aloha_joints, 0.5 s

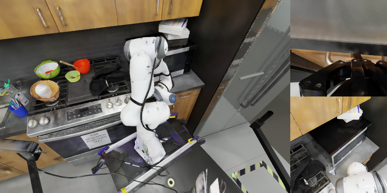R joints -22 27 -28 -153 120 132 27, 264 299 67, -3 64 -77, 98 -13 -14, 0. Camera -222 -354 1039, 36 57 -74, 85 -53 0
[-0.380, 0.466, -0.484, -2.662, 2.099, 2.302, 0.470, 0.00]

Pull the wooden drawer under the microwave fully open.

[-0.307, 0.415, -0.495, -2.701, 1.831, 2.596, 0.777, 0.01]
